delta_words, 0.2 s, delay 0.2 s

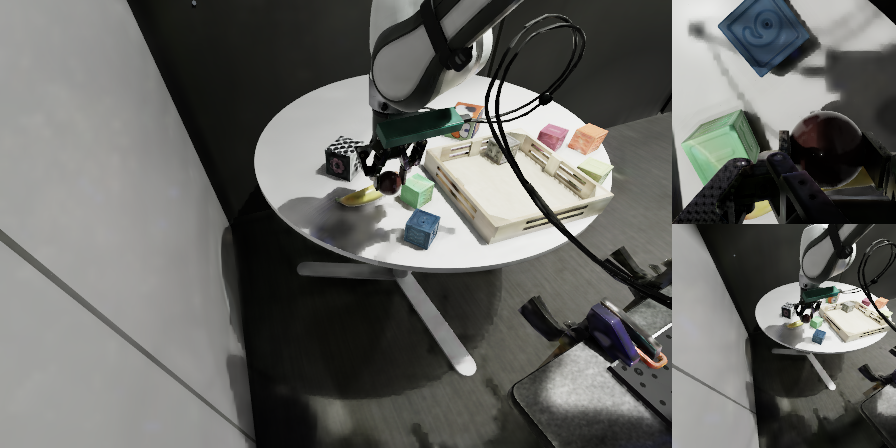R 80 428 532, -1 100 -4, -96 -2 -27, 53. Camera 534, -5 71 70, 100 7 0

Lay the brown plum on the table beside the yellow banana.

R left 1 down 66 near 2 tipaway 2 cw 1 tipright 1 close 40
